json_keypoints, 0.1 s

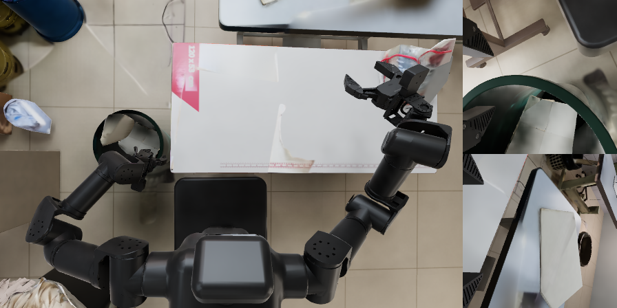R 584 -442 1001, 73 32 -60, 40 -92 0, 108. L 289 312 623, 22 -8 -97, 35 94 0, 67. Camera 296 21 1754, 0 -6 -100, 1 -100 6
{"right": {"points": [495.9, -480.5, 1072.7, 558.2, -383.7, 1000.3, 609.6, -500.7, 1000.9]}, "left": {"points": [263.2, 322.3, 740.1, 304.6, 353.1, 623.2, 274.3, 271.2, 623.6]}}

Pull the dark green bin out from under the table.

{"left": {"points": [273.5, 320.6, 720.3, 302.4, 356.1, 601.3, 272.6, 275.2, 601.1]}}
